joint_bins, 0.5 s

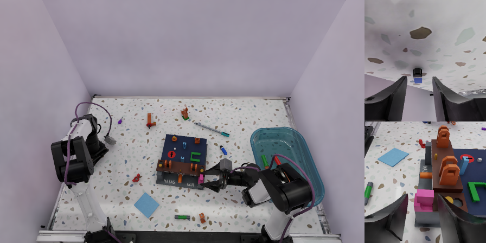R joints 18 105 16 88 -66 -2, 234 -62 101, 10 99 -1, 99 -10 2, 44. L joints 16 127 94 -67 -12 50, 323 464 24, -23 14 -96, -57 -82 1, 39. Camera -94 14 996, 56 1 -83, 1 -100 -1

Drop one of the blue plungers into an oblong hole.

128 128 128 128 128 128 132 129 129 123 134 128 129 119
